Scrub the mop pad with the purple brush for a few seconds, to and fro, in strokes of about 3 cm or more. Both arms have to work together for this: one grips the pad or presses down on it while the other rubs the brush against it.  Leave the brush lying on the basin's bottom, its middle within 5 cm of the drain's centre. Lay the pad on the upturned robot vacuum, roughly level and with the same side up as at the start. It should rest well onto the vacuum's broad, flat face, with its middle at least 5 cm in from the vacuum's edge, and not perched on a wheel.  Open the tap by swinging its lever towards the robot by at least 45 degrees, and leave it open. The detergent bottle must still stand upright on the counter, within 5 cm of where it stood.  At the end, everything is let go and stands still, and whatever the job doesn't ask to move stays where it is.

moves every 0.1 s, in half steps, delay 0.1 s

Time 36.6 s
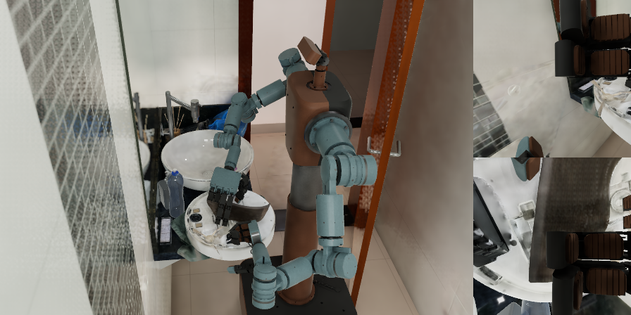C535 R490804600498598518559487579124e501746713 L492784518406533489488501599146e561771496

R500498500
R500496500
R500482500
R500466500
R501440506500500498478
R500420514498500498477e514530522
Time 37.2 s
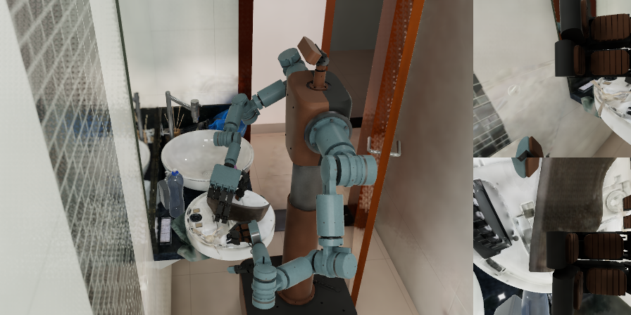C535 R489797601498598520559485579113e502748715 L492784518406533489488501599146e561771496

R498412518496500498495e502510518
R494414521
R498442514
R497466508
R498486504
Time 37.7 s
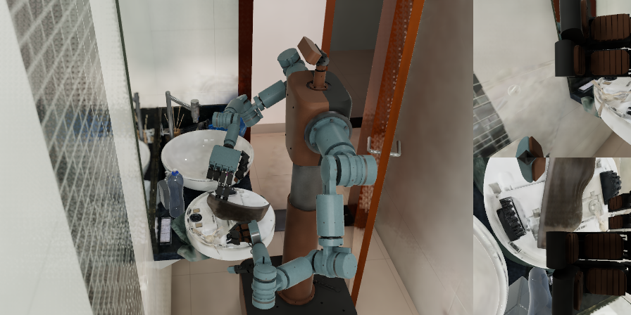C535 R490780604498598518558486580103e503751719 L492784518406533489488501599146e561771496

R498494502e506510497
Re508512497
hold
hold
hold
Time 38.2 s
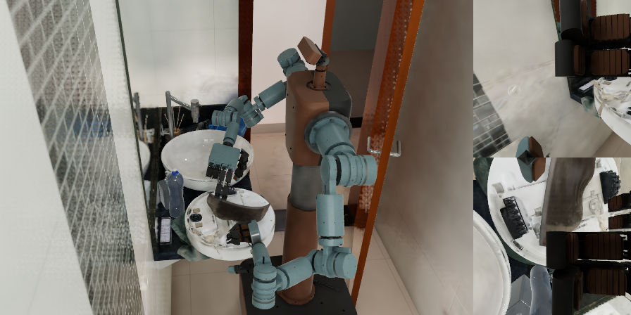C535 R489779605498598518559486580103e503751720 L492784518406533489488501599146e561771496

R495502506500502502500e502502504
R484506520500504504500e498502518
R469510541499506506500e496500540
R455514561499510508500e495500560
R447518579501510510500e496496576
R445520597501510512500e500492593
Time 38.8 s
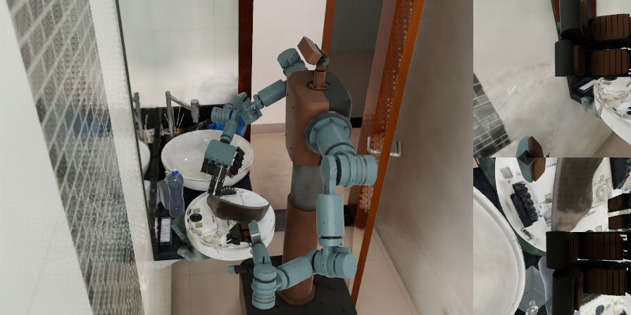C535 R481782617494598517564491576103e503751732 L492784518406533489488501599146e561771496

R452520609501512510500e507488605
R461520620501512510500e516482610
R470518627501510510500e528476616
R484516629501508508500e536470615
R498514627501508506500e546466610
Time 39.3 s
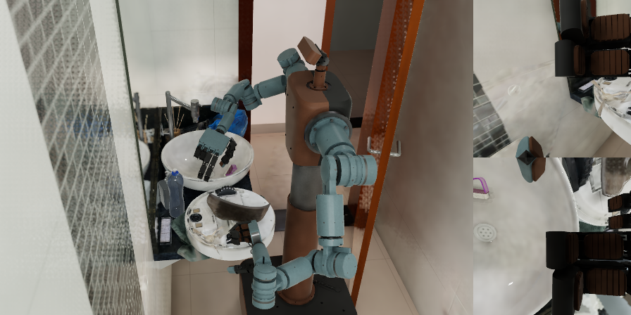C535 R472786648487598518571497570104e508746759 L492784518406533489488501599146e561771496

R513510622502508504500e553462602
R524504611502506504500e558460593
R529500600e560458579
R533498586502504500500e559458567
R532494572e556464554
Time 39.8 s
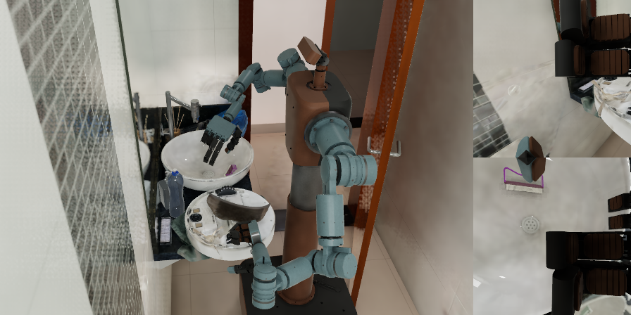C535 R478787673485597519574499567104e520737781 L492784518406533489488501599146e561771496

R532494554498504498500e548470541
R524496539e537478528
R516498522e520486516
R505500509e508496505
hold
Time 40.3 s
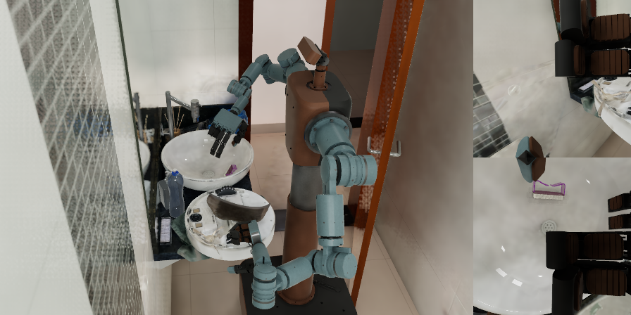C535 R485786684486597518575498566104e530731790 L492784518406533489488501599146e561771496

hold
hold
hold
R500516500500494500488
R502534500500486500488
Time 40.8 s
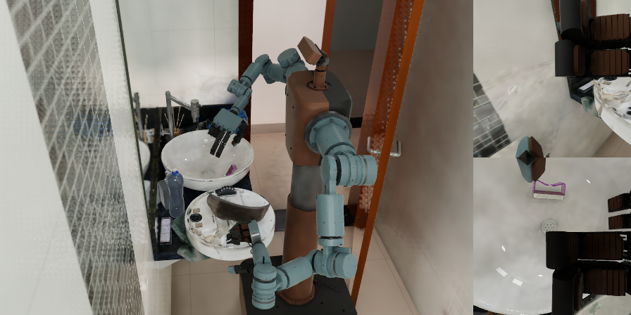C535 R485787683486597518575498567101e529731789 L492784518406533489488501599146e561771496

R502562500500476502500
R504582498500468502500
R506590499500468502500
R506590497500472502500
R510574497502484500500
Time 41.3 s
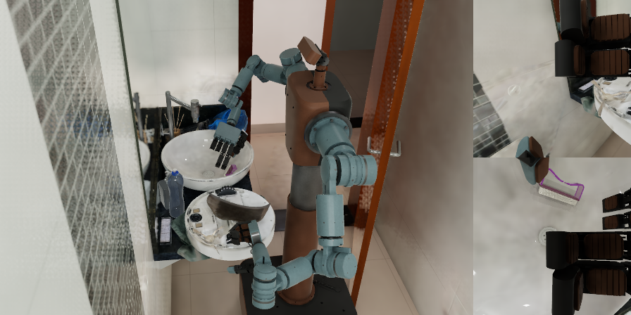C535 R486805684481597513557500582092e519730783 L492784518406533489488501599146e561771496

R510556497
R508534497
R506518499
R502508498
hold
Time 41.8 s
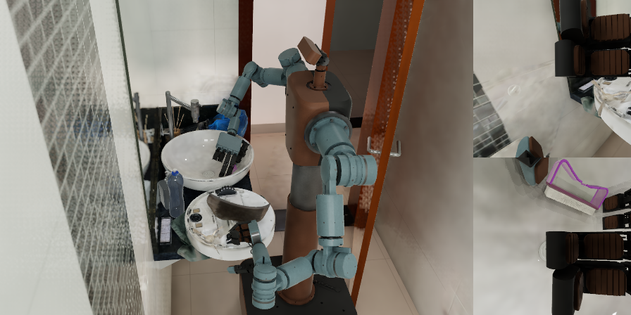C535 R488816683482598512553499585091e516736778 L492784518406533489488501599146e561771496

hold
hold
R502504496496496502483
R505506492491492505483
R502506496496494504469
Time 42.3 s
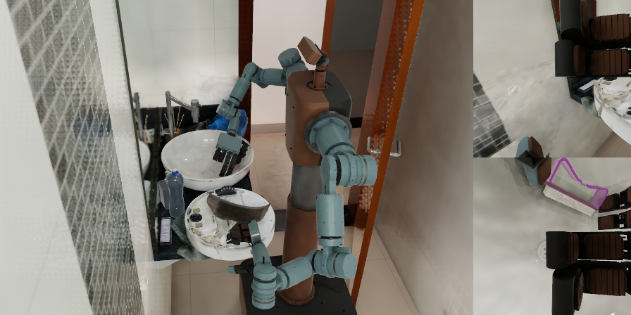C535 R488816682480597510551502586078e516737778 L492784518406533489488501599146e561771496

R500502500500498500475
R500500500500500500487
R500502500500500500490
R502502500500500500490
R502500500500500500490
hold
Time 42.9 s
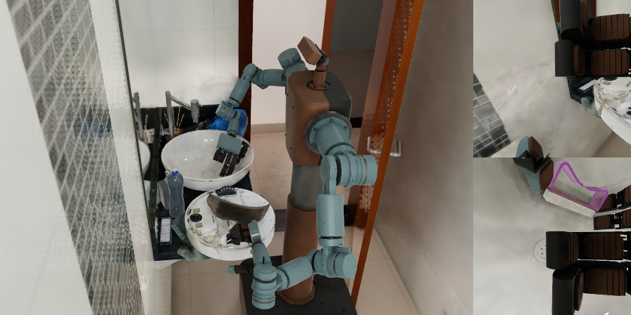C535 R488816682478597508549504587069e516738777 L492784518406533489488501599146e561771496

hold
hold
hold
R500500500
R498498500
R498496500
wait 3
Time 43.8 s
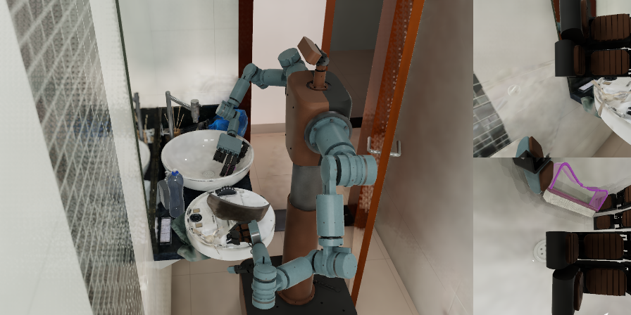C535 R488816682478597508549504587068e516737777 L492784518406533489488501599146e562771497

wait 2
R498486500 L507500509503494494500
R496474502 L514500520505486487500
R492450497500506500490 L523498533510476479500
R493428489498512500490 L528498541513470473500e552526520
R497406470494518499490 L533498550513466471500e560526523
R501394454494524499490 L541502553514466467500
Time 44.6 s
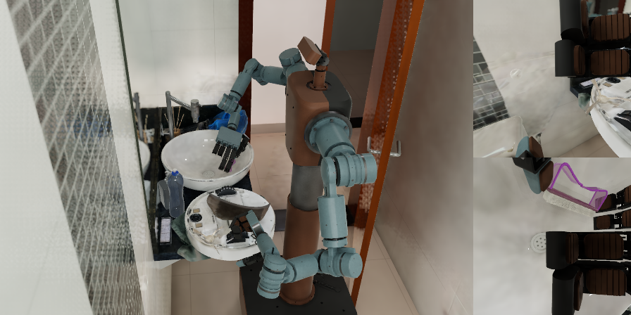C535 R488804679480598509555504584068e517734780 L498783525419553474467496594146e568776503

R504414424494518499490 L538498556516462468500
R507438400492512497490 L540498559516460466500
R509454382492506495490 L540500561516460466500
R510466374492504495490 L539502563516460466500
R506470370490504495490 L533514564513470473500
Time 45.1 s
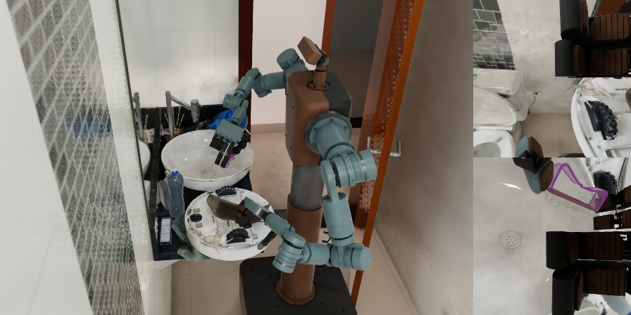C535 R487785656481598507566507575068e518745773 L509783541456580460434501575146e579783517

R508470368491502493490 L525528565508480483500
R506484368492498497490e490562370 L521540567503490490500
R504496370492496497490 L517546566
R502518375494492499490 L514546560
R503534378492488497490 L510544551
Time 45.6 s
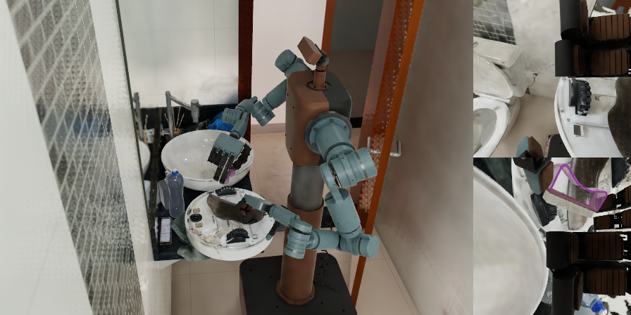C535 R488783619484599500565510575068e516765740 L514793559470586459425505566146e591785536

R500546405496490500490 L509538531
R498552429498494502490 L506532515
R500554460 L503524506e512494521
R500552486 L502516504e506496517
R498536498 L500508500
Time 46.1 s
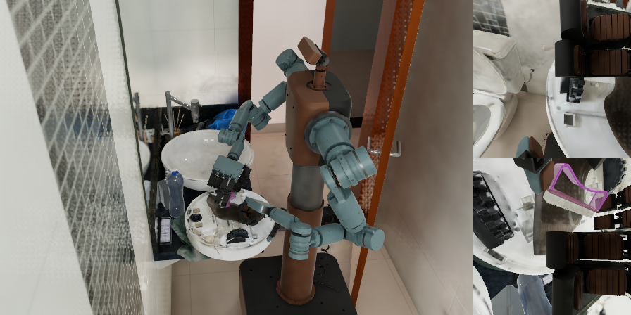C535 R487796603485599496561513578068e511761724 L515801564470586459425505566146e597783545

R498524500
R500512498
R500506500
hold
hold
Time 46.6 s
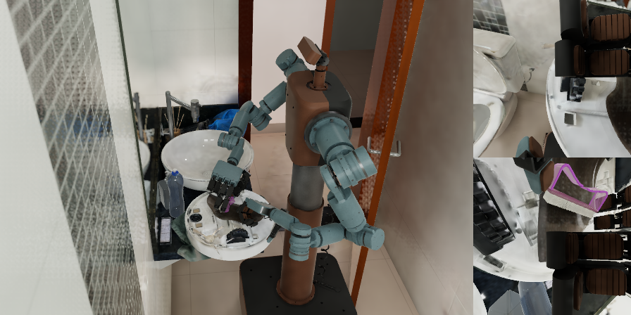C535 R487800603485599497561512578068e511761723 L515801564471586459425506566146e598783545

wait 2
L500502500
L500504500
L500508500
L500508500
L500506500
L500504500
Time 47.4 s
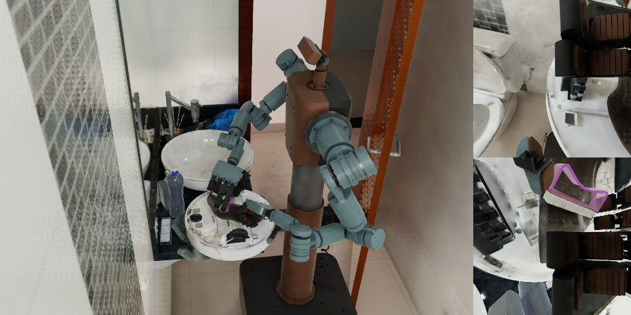C535 R487800603485599496561512578067e511761724 L515802564470586459425505566146e598783545

hold
L500502500
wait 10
R496498504
R491496507
R476492514
R464488520
R459484522
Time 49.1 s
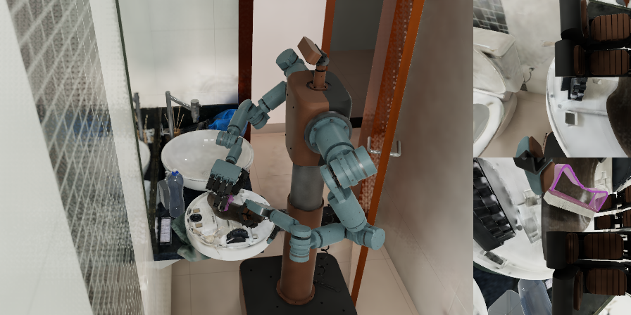C535 R485798604486599496561512578067e509759724 L515803564470586459425505566146e598783546

R459482522
R470486517
R478492514
R498500504
R511506495
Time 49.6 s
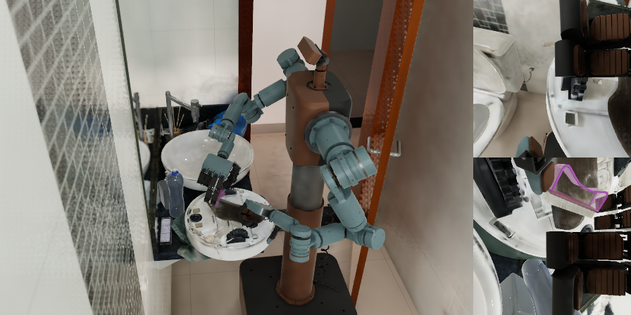C535 R478795608485599496561512578067e504754727 L515803564470586459425505566146e598783546

R526512487
R536516484
R542516482
R544514481
R534512486
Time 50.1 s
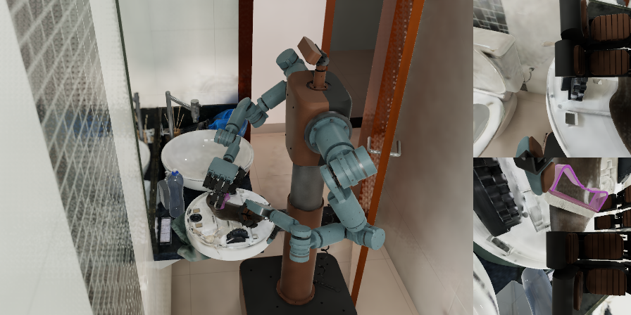C535 R485799605484599497561513578066e509759726 L515803564470586459425505566146e598783546

R523506490
R504502498
R490496503
R473492511
R462486514
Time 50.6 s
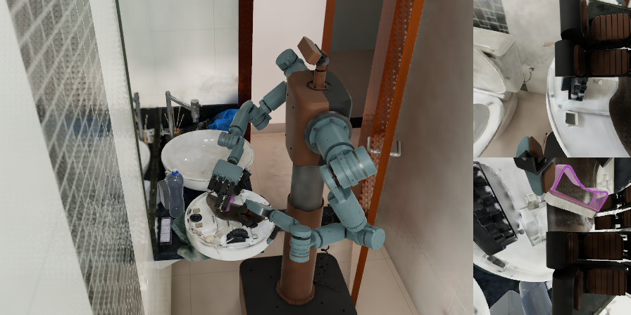C535 R487798604486599496561512578066e510760725 L515803563470586459425505566147e598783546

R456486517
R458484518
R468486515
R479490510
R496500502
